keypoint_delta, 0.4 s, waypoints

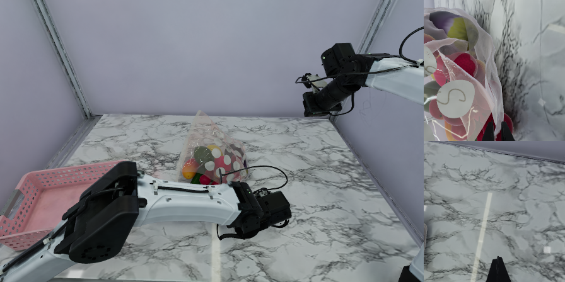R 316 370 579, -10 83 54, 98 0 17, 0. L 58 537 373, -13 59 79, 22 80 -56, 10. Camera 574, 1 65 76, 100 -2 0

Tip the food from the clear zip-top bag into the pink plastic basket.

R501500499499500501499500501 L499500510500512487502522485
